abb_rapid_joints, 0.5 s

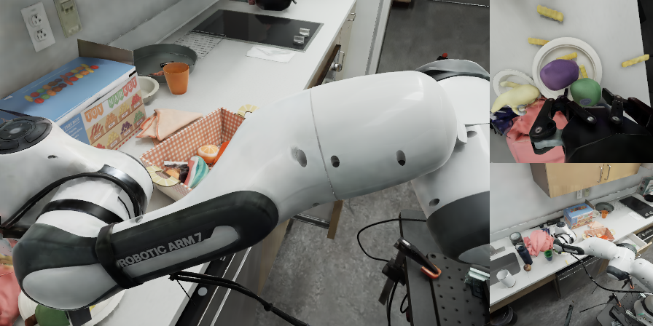R joints 26 57 -22 -58 20 121 -47, 793 192 244, 14 3 -99, -79 61 -10, 81. Camera 446 450 819, 16 -75 -65, -98 -21 0
MoveAbsJ [26.1,57.1,-22.0,-58.0,20.3,120.5,-46.8], vmax, fine, tool0;
g_MoveTo 80.9;

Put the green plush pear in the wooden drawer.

MoveAbsJ [26.3,56.3,-21.9,-59.0,20.6,121.9,-47.4], vmax, fine, tool0;
g_MoveTo 21.1;
